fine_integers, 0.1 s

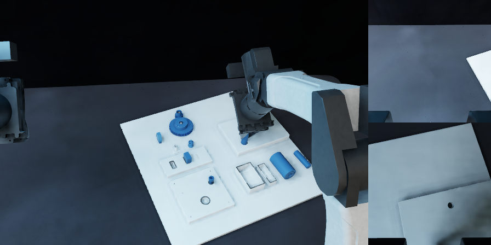R 460 -211 46, 51 5 -86, 8 -100 -1, 13. L 340 244 227, 74 -3 -67, -3 -100 1, 23. Camera -119 3 709, 69 -8 -72, -10 -99 1
45970,-21064,4625,-29978,-1174,-8322,1318,34048,24383,22715,28570,-401,12623,2303

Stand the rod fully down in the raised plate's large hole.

45971,-21064,4622,-29973,-1174,-8337,0,34051,24399,22723,28575,-406,12637,2300
